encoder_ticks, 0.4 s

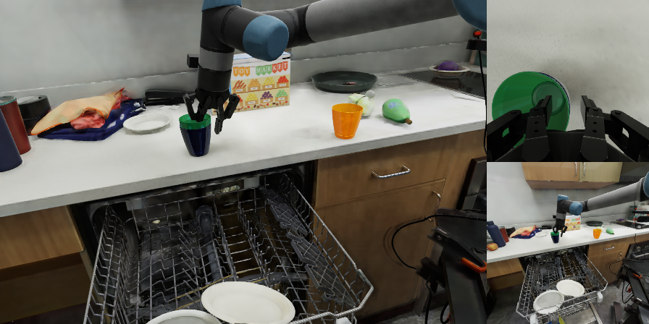R joints -202 -42 54 -114 -86 23, 847 -172 66, 23 -2 -97, -68 -72 -15, 36. Camera 452 462 343, 39 -80 -46, -91 -41 -5
-245,1568,2660,747,1068,2308,36

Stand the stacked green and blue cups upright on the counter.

-247,1543,2652,779,1069,2306,36
